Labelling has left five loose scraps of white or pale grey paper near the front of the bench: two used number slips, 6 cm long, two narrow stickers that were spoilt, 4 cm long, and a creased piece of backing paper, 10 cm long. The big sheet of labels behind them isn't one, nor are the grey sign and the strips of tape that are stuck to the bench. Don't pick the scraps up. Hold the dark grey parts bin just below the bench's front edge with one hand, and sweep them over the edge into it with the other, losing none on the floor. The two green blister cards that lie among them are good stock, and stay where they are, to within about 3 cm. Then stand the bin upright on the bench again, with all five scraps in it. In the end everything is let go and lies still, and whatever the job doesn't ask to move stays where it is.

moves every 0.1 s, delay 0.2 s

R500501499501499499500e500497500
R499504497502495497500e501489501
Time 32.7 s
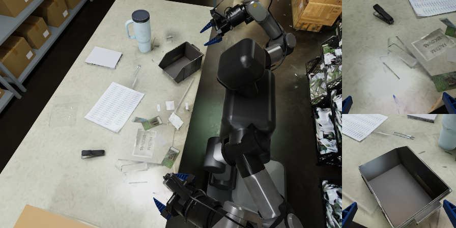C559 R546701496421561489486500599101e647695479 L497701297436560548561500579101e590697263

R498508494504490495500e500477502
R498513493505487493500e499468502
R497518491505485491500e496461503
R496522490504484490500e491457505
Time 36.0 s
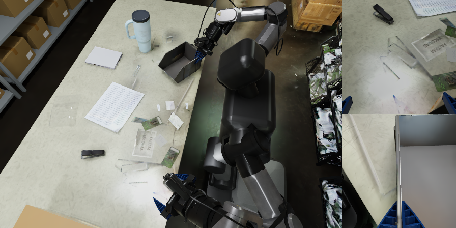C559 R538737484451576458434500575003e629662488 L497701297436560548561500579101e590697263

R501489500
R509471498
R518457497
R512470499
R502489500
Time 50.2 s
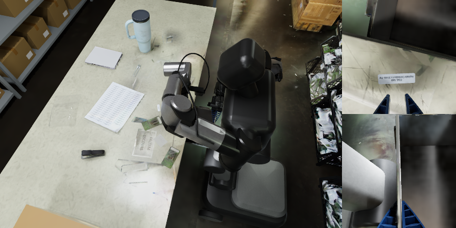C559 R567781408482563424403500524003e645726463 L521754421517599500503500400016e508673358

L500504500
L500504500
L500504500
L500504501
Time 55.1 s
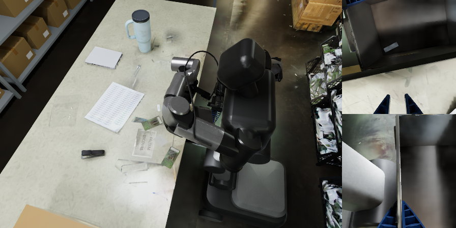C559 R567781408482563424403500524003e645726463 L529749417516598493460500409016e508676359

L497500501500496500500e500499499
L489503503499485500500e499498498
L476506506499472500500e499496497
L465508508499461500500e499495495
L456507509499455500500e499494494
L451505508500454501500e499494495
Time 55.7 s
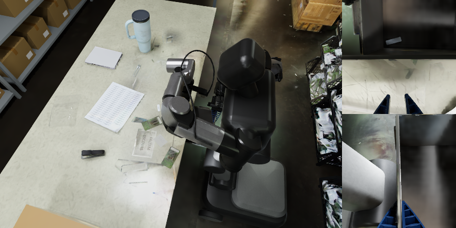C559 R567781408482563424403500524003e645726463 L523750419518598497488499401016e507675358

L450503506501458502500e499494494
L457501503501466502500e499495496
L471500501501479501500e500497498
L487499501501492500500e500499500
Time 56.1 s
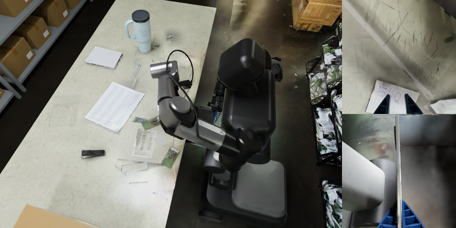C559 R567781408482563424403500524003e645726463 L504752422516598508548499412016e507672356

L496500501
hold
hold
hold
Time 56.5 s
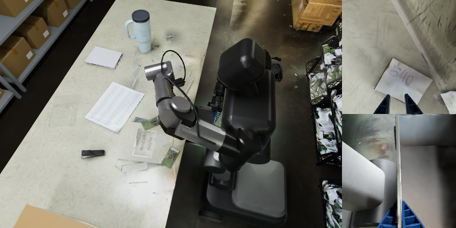C559 R567781408482563424403500524003e645726463 L499751423514598511559500419016e507672355

L500506499
L500512497
L500516495
L499511496
L499508498
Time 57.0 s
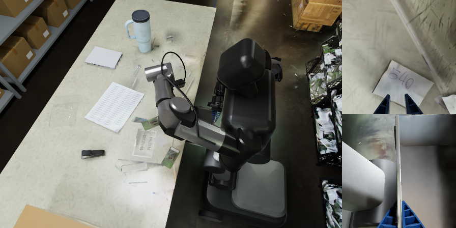C559 R567781408482563424403500524003e645726463 L499754422514598511559500419016e506673355

L499507499
L502505498e502496501
L505503498e502494501
L509501497
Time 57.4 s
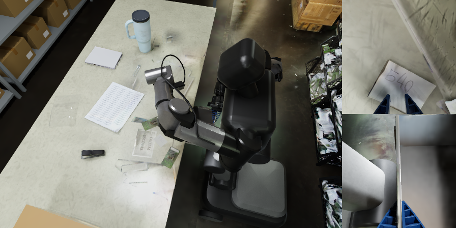C559 R567781408482563424403500524003e645726463 L499757422514598511559500419016e506674354

L513501497
L515501496
L514501496
L514501496
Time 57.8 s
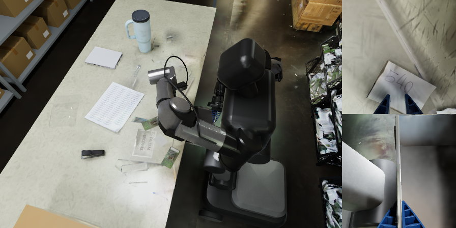C559 R567781408482563424403500524003e645726463 L503757421515598511559500419016e506671353

L514501496
L514501496
L514501496
L514501496
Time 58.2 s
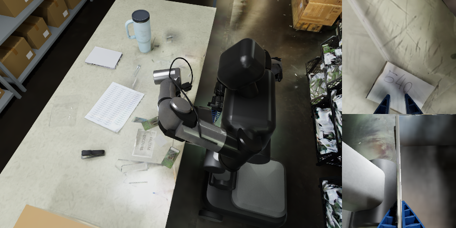C559 R567781408482563424403500524003e645726463 L509757420515598511559500419016e506669352

L514501496e497504497
L514501496e497506497
L516501497
L514501497
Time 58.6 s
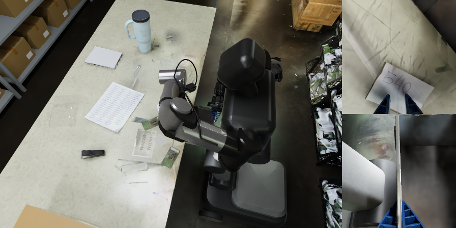C559 R567781408482563424403500524003e645726463 L515757419514598511559501419016e506668351

L513501497
L514501496
L515501496
L515501496e498505500
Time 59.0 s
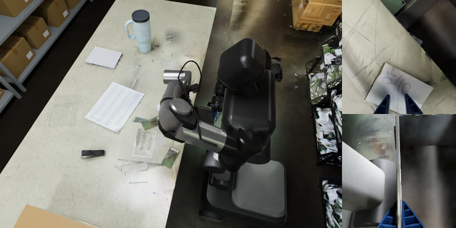C559 R567781408482563424403500524003e645726463 L520757418514598511559500419016e506668350

L515501496e498507500
L516501497
L514501497
L514501497
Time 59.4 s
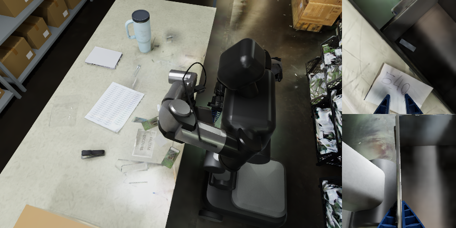C559 R567781408482563424403500524003e645726463 L527757417514598511559500420016e506668350

L515501497
L516501496e499505502
L516501496e498507502
L517501497
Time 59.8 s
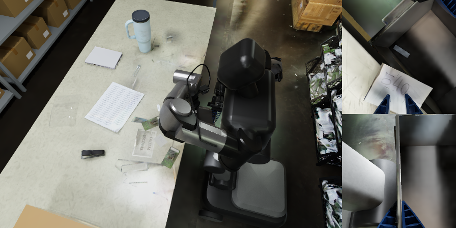C559 R567781408482563424403500524003e645726463 L532757416514598511559501420016e506668350

L516501497
L507495496
L498489496
L483479491500500501518e495497482
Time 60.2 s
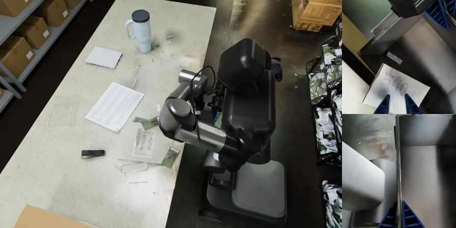C559 R567781408482563424403500524003e645726463 L537757414515598511559500419016e506668350

L474472484500500501518e494495473
L482482490500499500510
L494494498
hold
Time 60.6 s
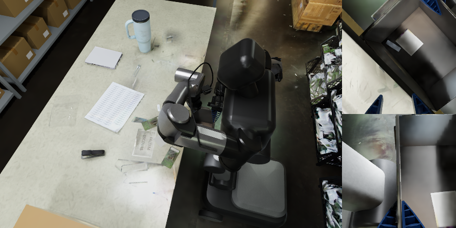C559 R567781408482563424403500524003e645726463 L531749410513599510559500419033e505667344

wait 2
L491500496e498502493
L468501486501497500500e494505477
L442502472501494500500e492508458
L430505458500492500500e493509449
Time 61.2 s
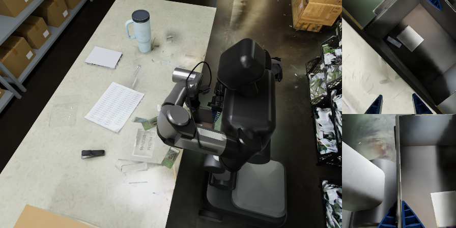C559 R567781408482563424403500524003e645726463 L528748409514599510559500419033e504667340

L438507453499492499500e497509452
L460506463499494499500e500506467
L484503483499497500500e500503486
L497501496
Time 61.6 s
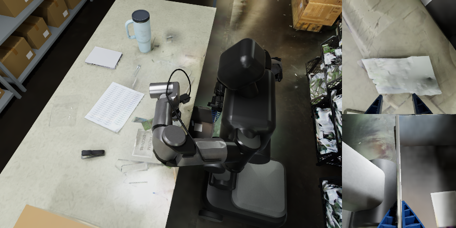C559 R567781408482563424403500524003e645726463 L504750393513598512565501424033e502670324

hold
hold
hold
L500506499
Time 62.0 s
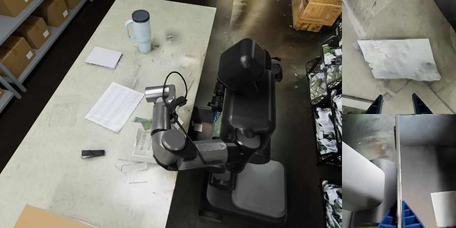C559 R567781408482563424403500524003e645726463 L501750391513599511566500425033e502671321

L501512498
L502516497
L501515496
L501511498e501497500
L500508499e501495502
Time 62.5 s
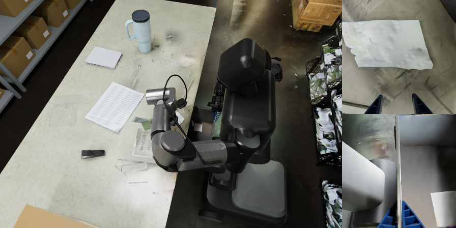C559 R567781408482563424403500524003e645726463 L502755390513599511566500425033e502672321

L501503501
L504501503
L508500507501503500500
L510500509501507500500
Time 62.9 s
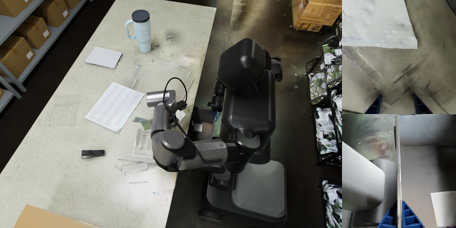C559 R567781408482563424403500524003e645726463 L502757390513599511566500425033e502672322

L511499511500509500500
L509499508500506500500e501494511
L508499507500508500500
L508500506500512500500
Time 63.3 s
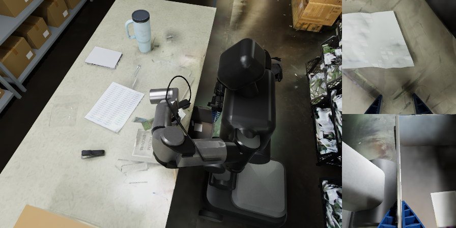C559 R567781408482563424403500524003e645726463 L506758393514598511560500420033e501672325

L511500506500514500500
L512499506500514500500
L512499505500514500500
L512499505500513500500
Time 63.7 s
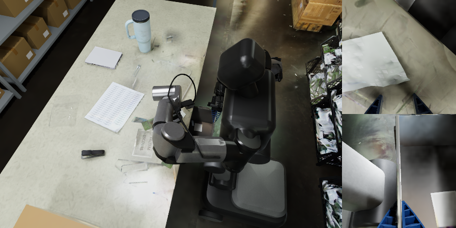C559 R567781408482563424403500524003e645726463 L510758395515598508545500411033e502671329

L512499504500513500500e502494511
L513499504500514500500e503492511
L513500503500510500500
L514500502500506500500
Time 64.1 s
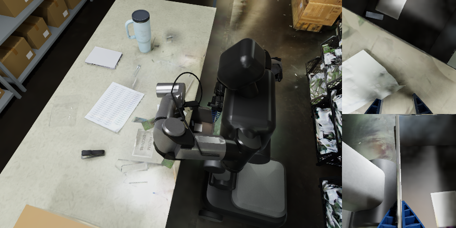C559 R567781408482563424403500524003e645726463 L515757397517598504524500403033e502670333

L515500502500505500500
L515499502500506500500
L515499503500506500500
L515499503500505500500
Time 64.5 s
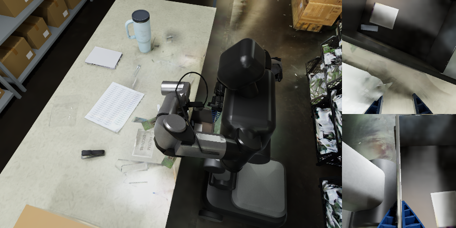C559 R567781408482563424403500524003e645726463 L520758398517598503517500402033e502669335

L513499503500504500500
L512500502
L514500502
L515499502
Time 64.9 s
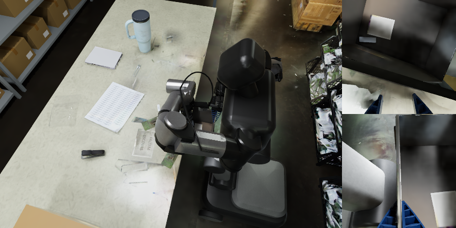C559 R567781408482563424403500524003e645726463 L526757398518598501511499401033e503668338

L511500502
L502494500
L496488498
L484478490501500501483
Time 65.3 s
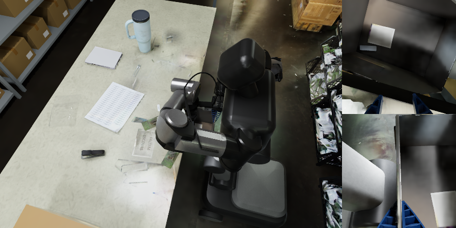C559 R567781408482563424403500524003e645726463 L530757399518598501511499401033e503667338

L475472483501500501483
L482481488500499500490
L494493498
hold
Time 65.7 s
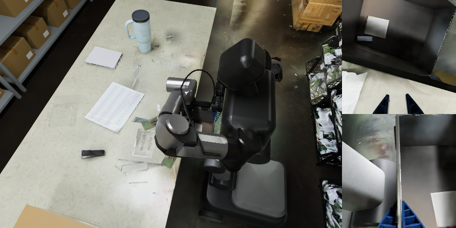C559 R567781408482563424403500524003e645726463 L523749394517598502511500401017e504664332

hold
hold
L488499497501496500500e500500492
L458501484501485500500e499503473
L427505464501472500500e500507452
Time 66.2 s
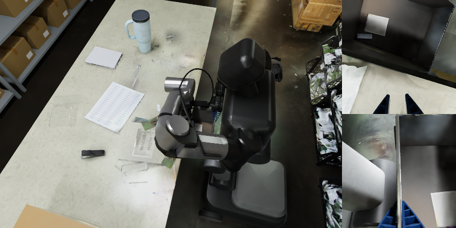C559 R567781408482563424403500524003e645726463 L523748394518598502512500401017e504664329

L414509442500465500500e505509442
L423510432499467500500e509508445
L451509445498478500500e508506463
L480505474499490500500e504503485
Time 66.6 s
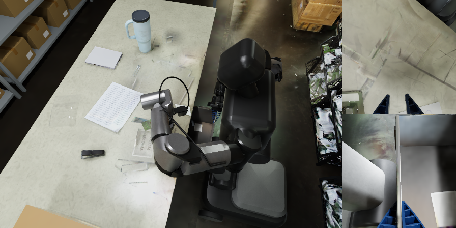C559 R567781408482563424403500524003e645726463 L495750378515598510547501412017e505666314

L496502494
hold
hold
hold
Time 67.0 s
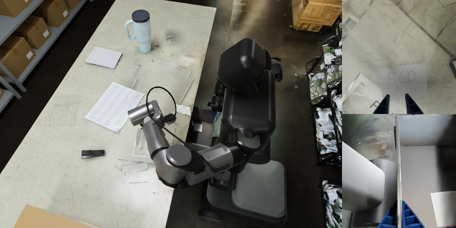C559 R567781408482563424403500524003e645726463 L487752368514599510559500419017e507668306

L501506499
L502512499
L502516498
L501511498
L501507499
L500506500e500497504
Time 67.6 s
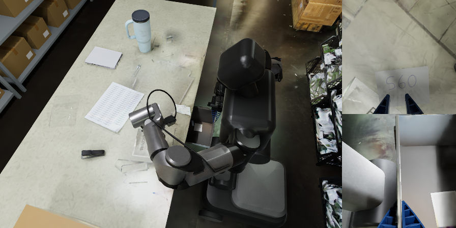C559 R567781408482563424403500524003e645726463 L487756367514599511559501419017e506669306

L503504502e500495505
L505501503
L509501507
L511501510
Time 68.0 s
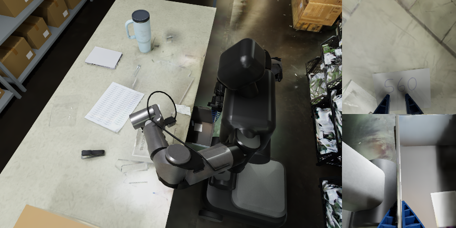C559 R567781408482563424403500524003e645726463 L487757368513599511559501420017e506668306

L512501511
L513501511
L513501511
L513501511
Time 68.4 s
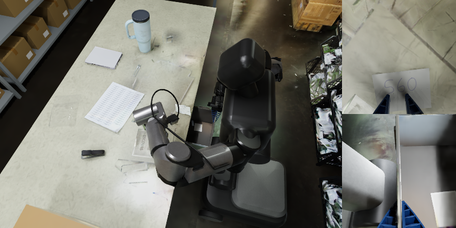C559 R567781408482563424403500524003e645726463 L491757371513599511560501420017e506667308

L513501511
L513501511
L513501511
L513501511
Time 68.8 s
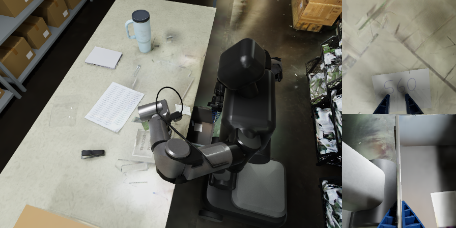C559 R567781408482563424403500524003e645726463 L495757375513599511560501420017e505667311

L514501511
L514501511
L512501510
L512501510
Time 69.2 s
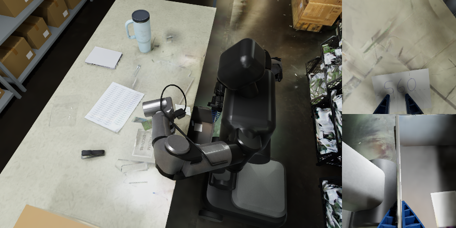C559 R567781408482563424403500524003e645726463 L499757379513599511560501420017e505666314

L513501511
L514501511
L513501511
L513501511
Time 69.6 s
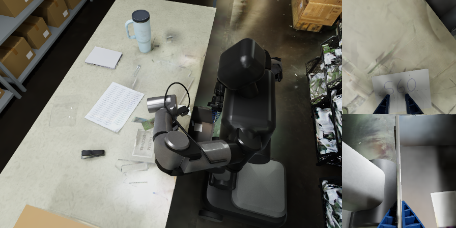C559 R567781408482563424403500524003e645726463 L504757383513599511560501420017e504665317

L514501511
L513501510
L513501509
L513501510
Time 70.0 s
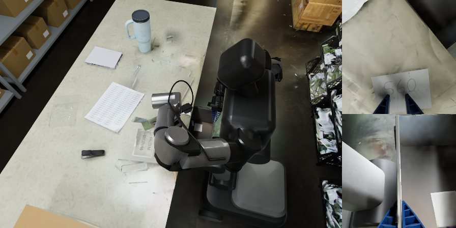C559 R567781408482563424403500524003e645726463 L508757387513599511560501420017e504665321

L514501510
L514501510
L511501507
L512501506
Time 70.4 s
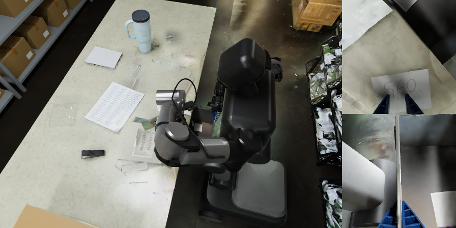C559 R567781408482563424403500524003e645726463 L512757391513599511560501420017e504664324

L514501505
L517501506
L513501504e498505505
L513501503e498506504
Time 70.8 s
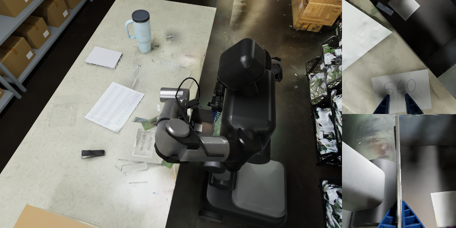C559 R567781408482563424403500524003e645726463 L517757393513599511560501420017e504664327

L515501501
L517501501
L517501501
L517501501
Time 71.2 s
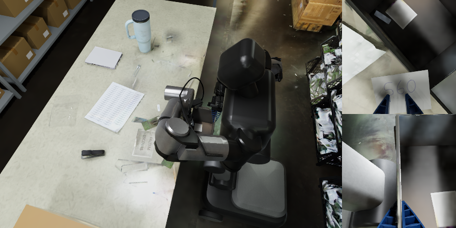C559 R567781408482563424403500524003e645726463 L521757395513599511560501420017e504664329

L512501500
L512501500e498506503
L515501500e498506504
L518501500
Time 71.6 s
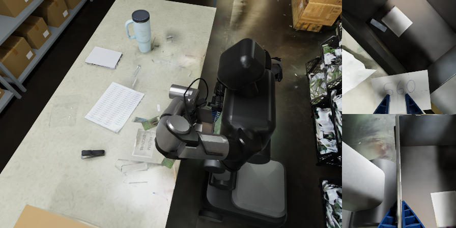C559 R567781408482563424403500524003e645726463 L526757395513599511560501420017e504663330

L517501500
L512501500
L504495502
L497488505
